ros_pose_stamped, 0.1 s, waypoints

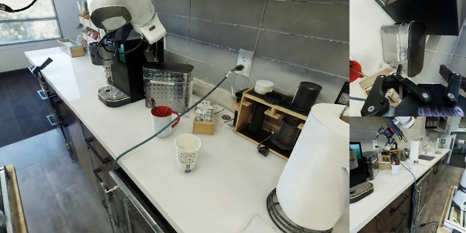R 709 116 321, 56 42 -72, 58 43 70, 88. Camera 233 -585 548, 53 65 -54, 78 -62 2
pose: {position: {x: 0.7088, y: 0.1164, z: 0.3208}, orientation: {x: 0.416, y: 0.828, z: 0.337, w: 0.167}}
gripper: {position: 0.0878}

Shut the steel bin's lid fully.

pose: {position: {x: 0.7104, y: 0.1168, z: 0.3200}, orientation: {x: 0.416, y: 0.829, z: 0.332, w: 0.170}}
gripper: {position: 0.0877}
